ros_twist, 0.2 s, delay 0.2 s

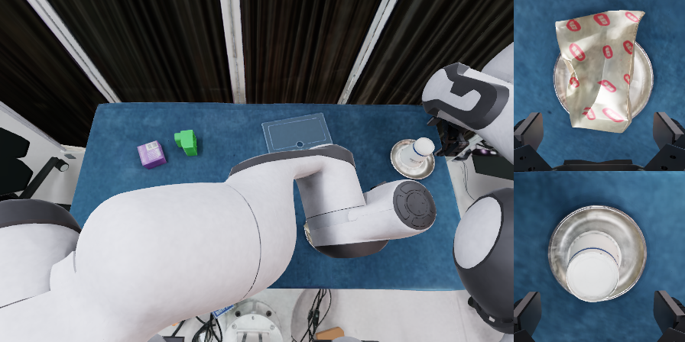R 571 -503 152, 0 -2 -100, -100 -1 0, 85. L 330 -224 144, 11 4 -99, -87 -47 -12, 85. Camera 185 -20 861, 37 0 -93, 2 -100 0

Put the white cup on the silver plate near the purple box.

right_twist: {linear: {x: 0.000, y: 0.000, z: 0.000}, angular: {x: 0.00, y: 0.00, z: 0.00}}
right_gripper: {position: 0.085}
left_twist: {linear: {x: 0.001, y: -0.027, z: -0.010}, angular: {x: 0.02, y: -0.01, z: 0.03}}
left_gripper: {position: 0.085}
